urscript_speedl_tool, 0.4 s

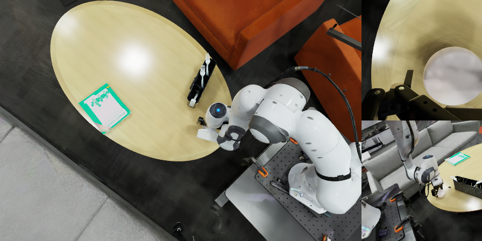R 153 1499 308, 0 100 -1, -96 1 27, 88. Camera 1536, 0 97 22, 100 0 0

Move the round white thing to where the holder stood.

speedl(in_tool([0.000, -0.001, -0.002, 0.00, 0.00, 0.00]), a=5)
rq_move(0)
